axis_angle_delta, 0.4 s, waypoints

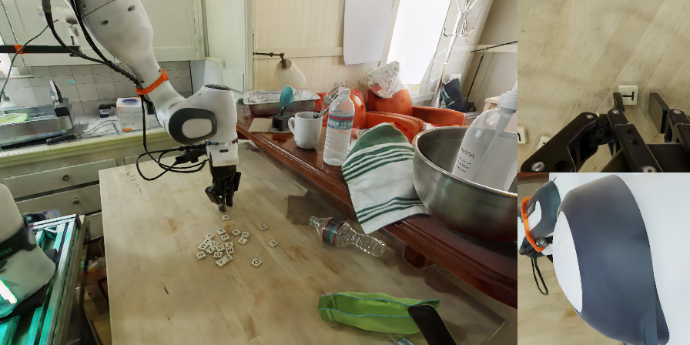R 500 45 17, 1 0 -100, 84 55 1, 31. Camera 307 -601 478, 38 80 -46, 91 -42 1

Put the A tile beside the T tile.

position: -1.0 -1.8 1.8; rotation: 0.00 0.05 1.00 19.2; gripper: 3.1
